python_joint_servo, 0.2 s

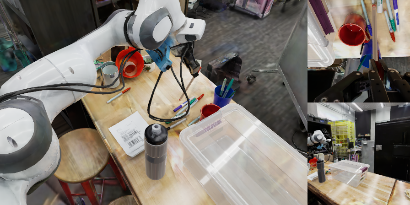R joints -91 -69 92 -75 52 108 28, 627 436 248, 39 -19 -90, 23 97 -11, 11. Camera 159 -11 772, 38 57 -73, 83 -55 0
arm.servo_j([-1.587, -1.209, 1.600, -1.314, 0.913, 1.882, 0.481])
arm.gripper.move(0.011)

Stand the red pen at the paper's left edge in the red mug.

arm.servo_j([-1.564, -1.306, 1.573, -1.428, 0.905, 2.080, 0.413])
arm.gripper.move(0.000)
